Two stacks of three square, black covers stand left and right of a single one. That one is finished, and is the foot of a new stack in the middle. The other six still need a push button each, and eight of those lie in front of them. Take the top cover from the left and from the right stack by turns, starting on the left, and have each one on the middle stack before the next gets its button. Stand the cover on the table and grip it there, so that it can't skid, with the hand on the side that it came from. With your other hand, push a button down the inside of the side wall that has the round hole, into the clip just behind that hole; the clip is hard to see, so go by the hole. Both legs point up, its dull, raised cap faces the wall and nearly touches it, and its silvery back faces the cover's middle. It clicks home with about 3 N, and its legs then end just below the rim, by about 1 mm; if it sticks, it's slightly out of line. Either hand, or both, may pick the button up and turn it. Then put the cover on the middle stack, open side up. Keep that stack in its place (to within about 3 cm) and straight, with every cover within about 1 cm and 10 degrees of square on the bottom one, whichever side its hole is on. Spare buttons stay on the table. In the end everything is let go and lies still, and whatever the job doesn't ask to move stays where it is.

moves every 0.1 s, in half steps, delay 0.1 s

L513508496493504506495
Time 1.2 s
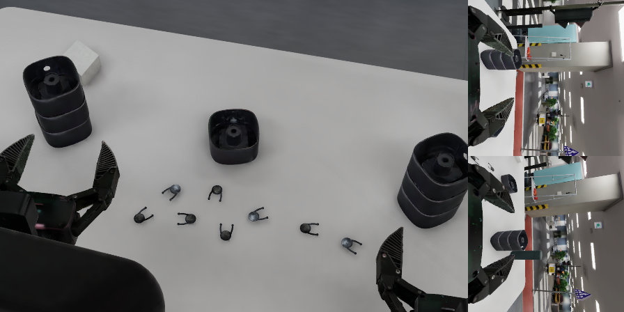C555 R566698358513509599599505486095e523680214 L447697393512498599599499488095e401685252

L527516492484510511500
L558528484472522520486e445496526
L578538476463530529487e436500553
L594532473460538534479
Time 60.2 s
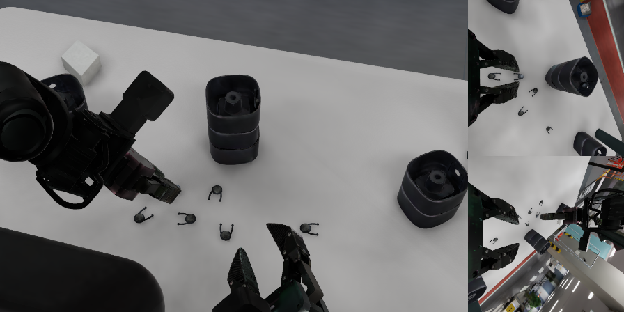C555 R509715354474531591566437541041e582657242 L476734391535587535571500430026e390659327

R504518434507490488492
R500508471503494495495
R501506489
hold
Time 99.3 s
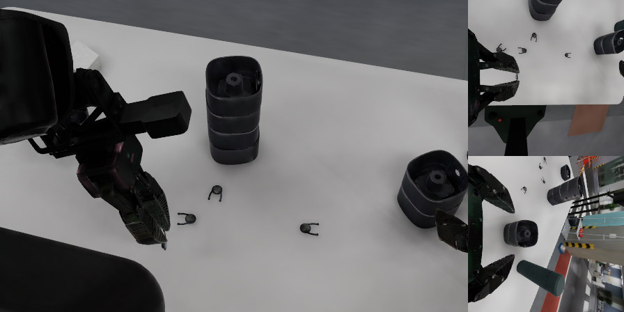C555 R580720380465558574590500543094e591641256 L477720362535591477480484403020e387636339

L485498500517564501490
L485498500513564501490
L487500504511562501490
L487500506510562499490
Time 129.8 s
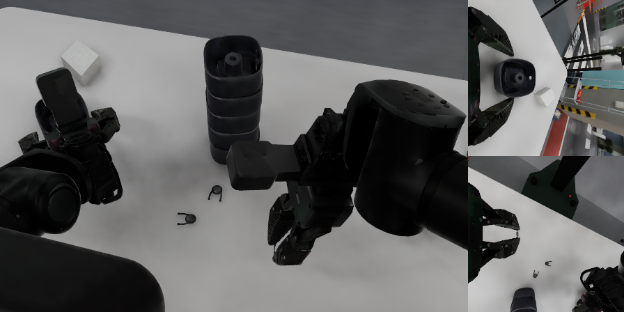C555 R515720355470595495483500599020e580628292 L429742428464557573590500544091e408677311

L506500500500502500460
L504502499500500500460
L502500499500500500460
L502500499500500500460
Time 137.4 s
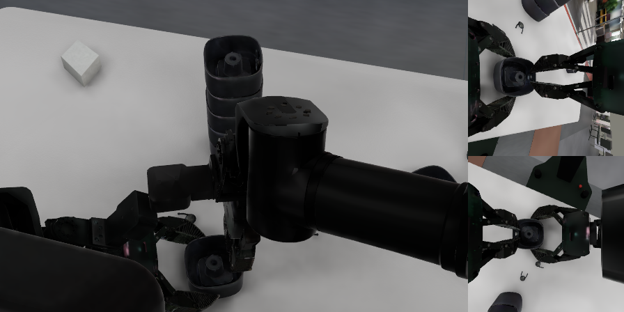C555 R501733359488599498484500599020e563633306 L497742359581557514517500401081e378668310

R502514493
R502512493
R502512493
R503510495
R503510495
R500510494
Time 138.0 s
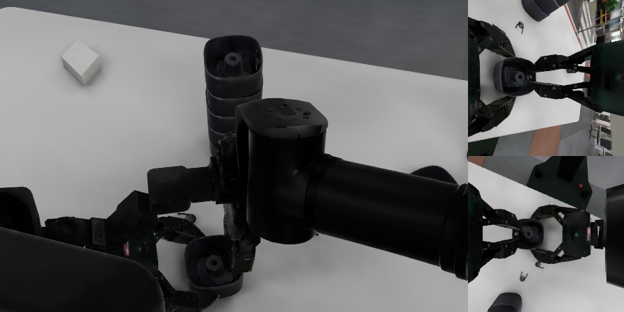C555 R501733359488599498483500599020e563634306 L497742359581557514517500401081e378668310

R500510494
R502510493
R501506496500500500505
R499502498
R501502498500500500514
R501504498498500501507
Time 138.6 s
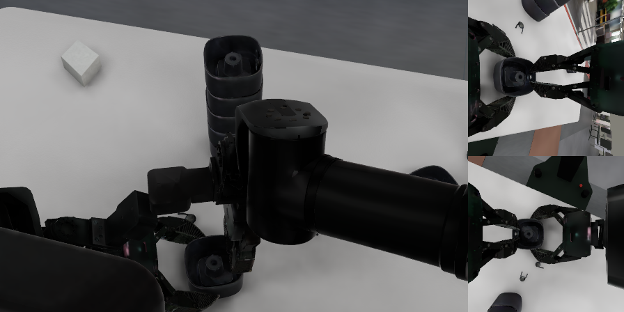C555 R501733359488599499484499599022e563634306 L497742359581557514517500401081e378668310

R501504498
R503504497
R505504496
R506504498
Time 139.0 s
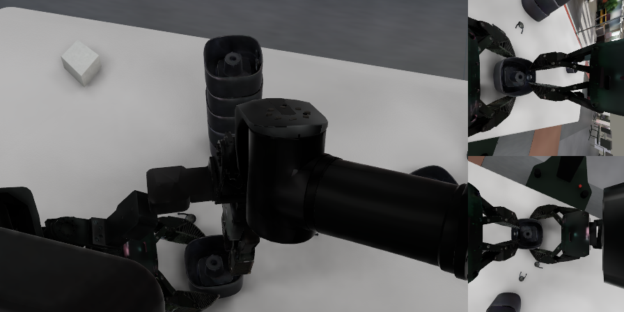C555 R501733359488599498483500599027e563634306 L497742359581557514517500401081e378668310

R508490498
R510476497
R530456502501504502500 L501488502
R546442510502504506500 L500474506
R573460529504512513500 L503438524
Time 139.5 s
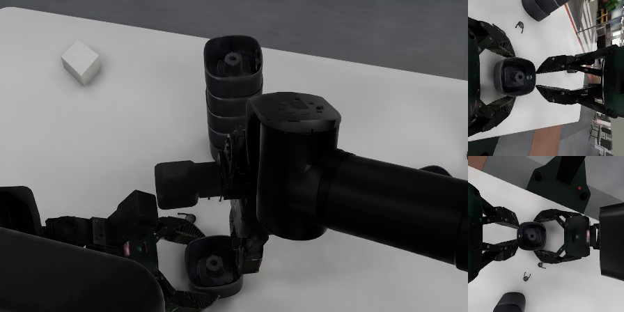C555 R506727358486599497485501599027e568631303 L497741358580558513517499401081e377667311

R587484544504520522500 L508404542
R603510554499528527500 L512380557505502496490
R602522560498530530500 L513374561505504496490
R582534556498526523500 L512372565505504496490
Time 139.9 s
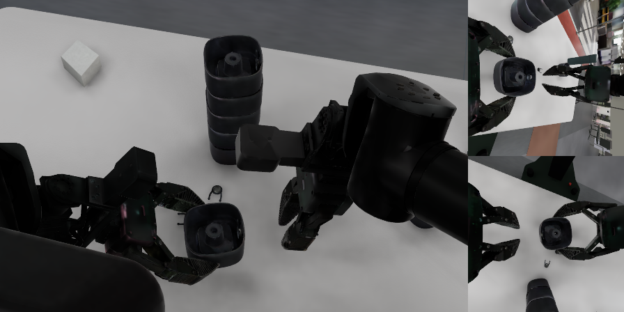C555 R524727368467595501501499600027e575632295 L498722367580558512516498401081e376662317

R560540550499520517500e482544501 L512372565
R522534535499508511500e474538510 L510372566
R502528522499504504500 L512370563503504497490
R493512512 L513378569503504497490
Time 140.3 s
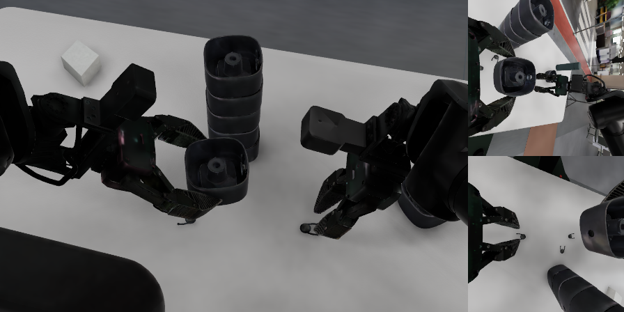C555 R532734375460592503510501599027e573638295 L499699378581558510513498401081e379654325

R496500507 L514390577e537468544
R498494507 L516426593503502497490e552474544
R495494505 L518454609503504497490
R495494505 L515484618502502499490
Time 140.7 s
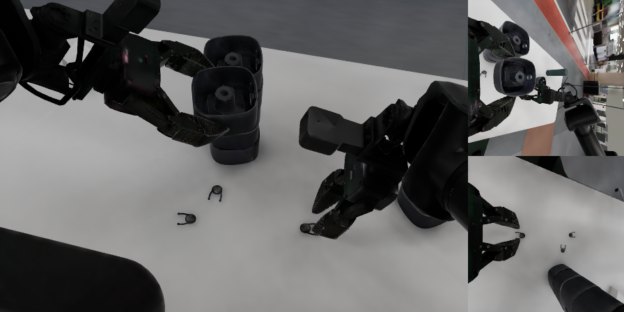C555 R531735375460592503510501599027e572639296 L502685396582557508511499401081e388648334

R497496505 L519494617502502499490
R497496503 L514500587
R499496502 L509498560500500500490
L504496528
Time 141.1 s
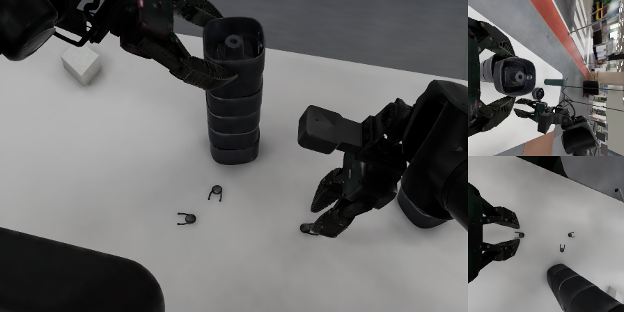C555 R531734376460592503510501600027e572639296 L505685414582557507509499400081e400643340

L503494510
L502494501
L502496499
L502496499
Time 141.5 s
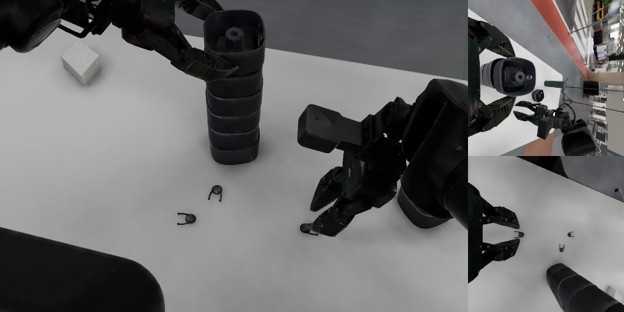C555 R531734376460592503510501600027e572639296 L505685415582557508510499400081e402642341

L502496499
L502496499
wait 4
L499504502
L497510503
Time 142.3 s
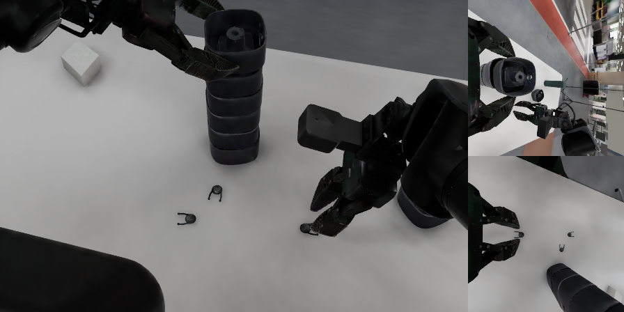C555 R531734376460592503510501600027e572639296 L505685415582557507509500400081e402642341

L497512503
L496516501
L494518502
L496518501
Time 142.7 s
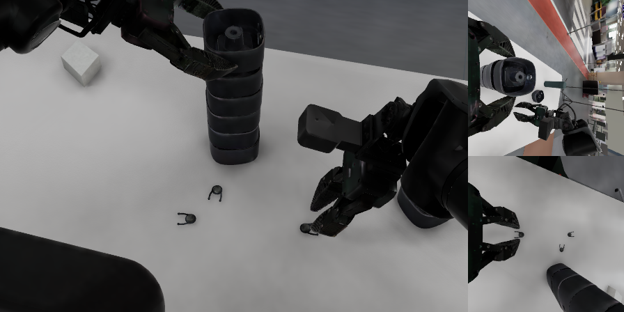C555 R531734376460592503510501600027e572639296 L504686416582557508509500400081e403642341

L498514499
L499512498
L499514498
L499514498
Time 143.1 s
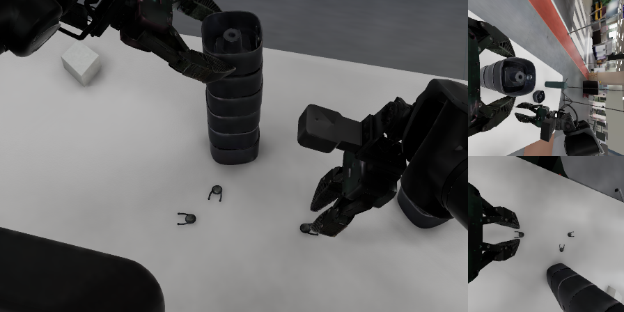C555 R531734376460592503510501600027e572639296 L504687416582557508509500400081e403643341

L501514496
L499514498
L499510498
L499508498
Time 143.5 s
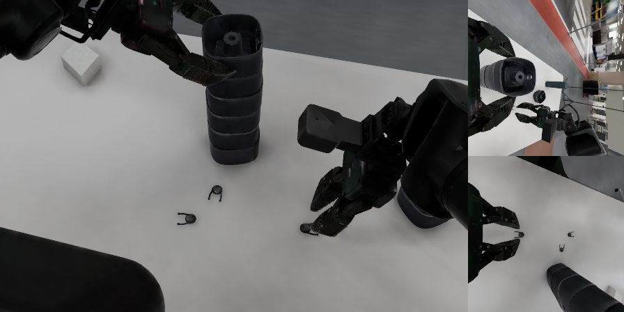C555 R531734376460592503510501600027e572639296 L504688416582557508509500400081e403643341

L499508498
L499508498
L499508498
L499508498
L499506498
L500500500
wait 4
R498506501 L500500500500500500514
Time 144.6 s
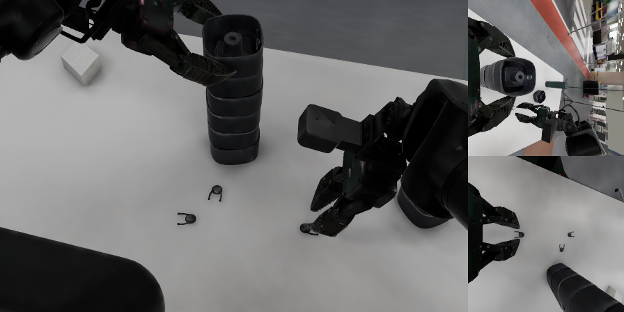C555 R531734376460592503510501600027e572639296 L504689416582557508509500400081e403643341

R494512502 L500500500500500500514
R490514503 L500500500500500500513
R488514501 L500496500501500498508
R490514501
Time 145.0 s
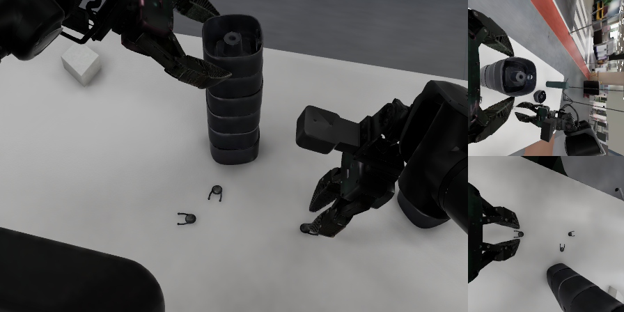C555 R530736376460592504510501599027e571640297 L504689416582557507509500400093e403643341

R489516499
R488516501 L501496502
R490514501
R492514500
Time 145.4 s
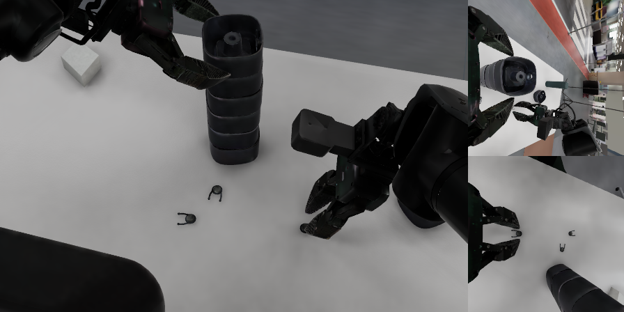C555 R529738377460592504510501599027e569641297 L504689416582557508509500400095e403643341

R495518497
R495518497
R495514497
R496508499
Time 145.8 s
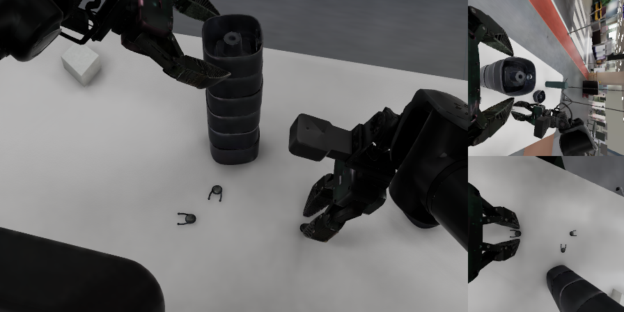C555 R529741377460592504510501599027e568642298 L504689416582556508509500400095e403643341

R496508499
R496508499
R495510497
R498510499
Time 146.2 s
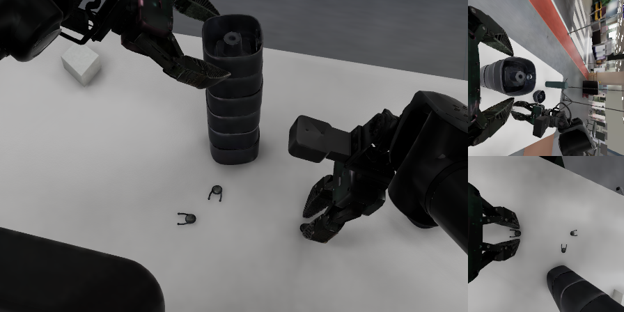C555 R529742377460592504510500599027e567642298 L504689416582556508509500400095e403643341

R498510499
R496508499
R500500500
hold
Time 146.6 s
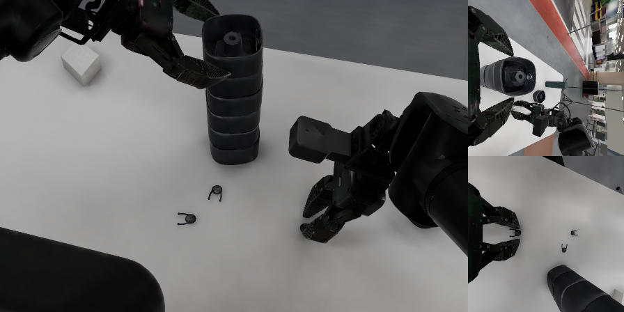C555 R529742377460592504510500599027e567643298 L504689416582556508509500400095e403643341

hold
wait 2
R498494499 L494496500
R493488498502502499500 L489492499
R496490499502502501492 L477482498
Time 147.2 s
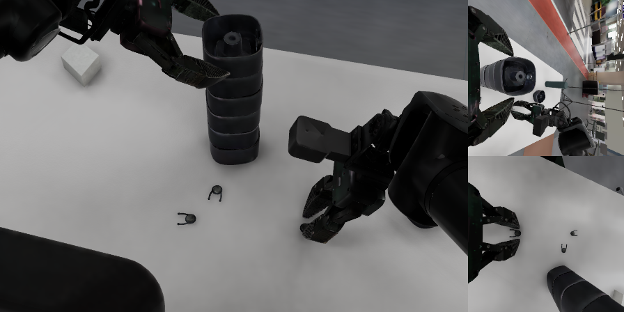C555 R528741377461592504511500599027e567642298 L503688416582556508510500400095e401643341

R496496499501500502492 L467474495
R500500500500500500486 L460470497
R498500501500500500489 L460468497
R498506501500500500493 L466478489494494500500
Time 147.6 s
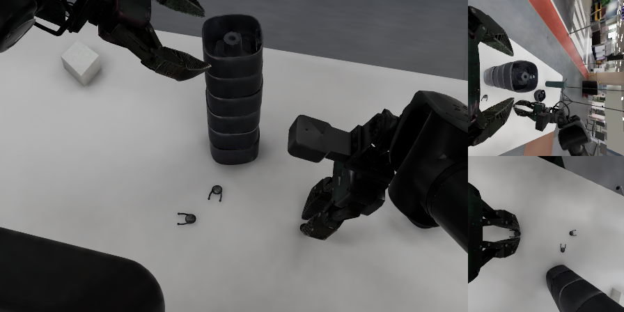C555 R528741377460592504511500599014e568642298 L495683415582556508510500400095e395642340

R498512501 L472486481487486499500
R498510499500500500488 L483508468479476500493
R498506499500500500488 L490520459473468499493
R498506499500500500490 L494526450468466497489
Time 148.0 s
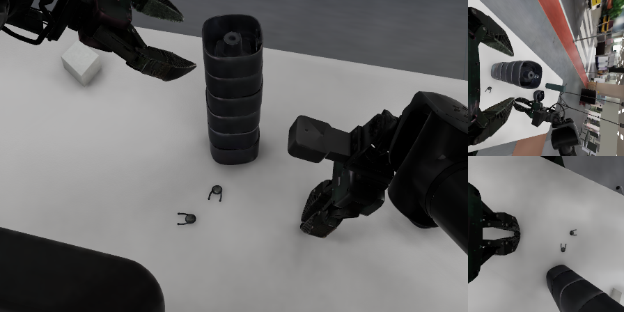C555 R528741377460592505511500599010e568642298 L491683410580558514527485405091e389645336

R498506499500500500490 L493526452467466495492
R496494493500500500490 L491528453467464495491
R497484488 L497528451469464492494
R492468486498512501490 L497528451468464490491
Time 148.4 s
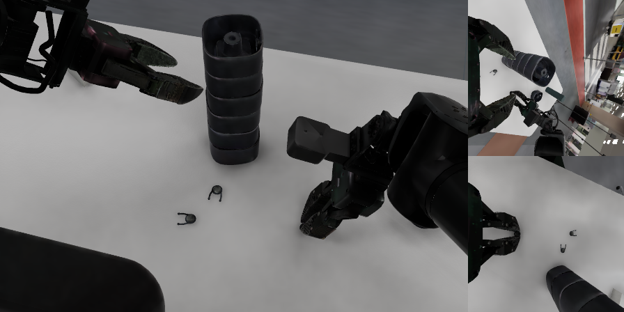C555 R528740376460592504511500599010e570641296 L490688401578559522550463422080e388655329

R489458484497522503490 L495530452468462490493
R477464484495542505490 L495528452468462490491
R474476489493560506490 L495530452470462488493
R466486483491566511490 L493530454469462486491
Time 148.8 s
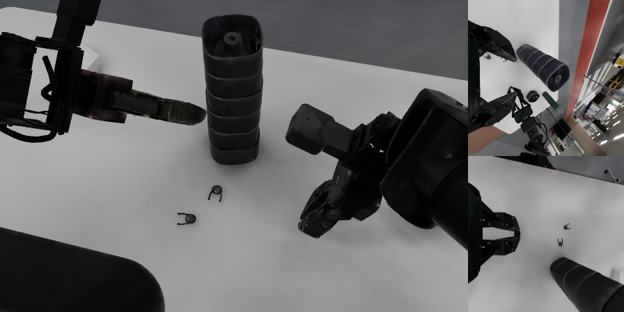C555 R525734374461591513541505591010e574641291 L488694392574560531566445449071e393670316

R467488485492570515490 L494532450469462486493
R468490484490572517490e492566457 L494534450471462485491
R468492484491572519490e478582452 L495534447470462483494
R462492484491572526490 L494532448470462483491e501536400
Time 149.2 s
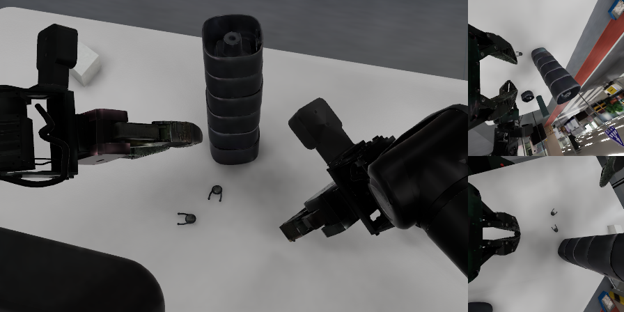C555 R520732372463588529581515556011e573651283 L486700383570560539570431482062e396681298

R466494483491570527490 L495530447472462483493e495526402
R471494485492570531490 L497534445473464485491
R470496483491570534490 L500536442472464483493
R472498483491570536490 L497532447474462480491e510508395
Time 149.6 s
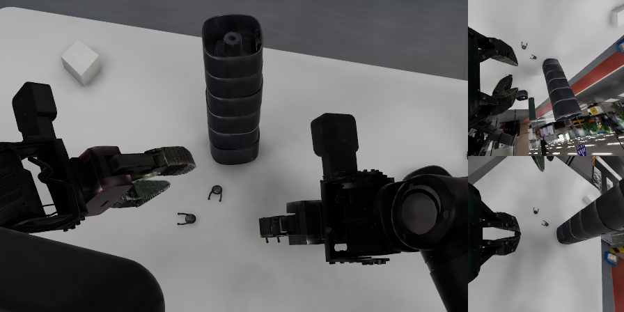C555 R514729370465583543593535508011e565668270 L485705374565560547561422515052e398686277

R470498482492568538490 L494532448473462478493e501498400
R471500477492566540490 L496532443475464478491
R469498478493564541490 L499532444475462478494
R468498476494564545490 L499530446475462478491e517482406
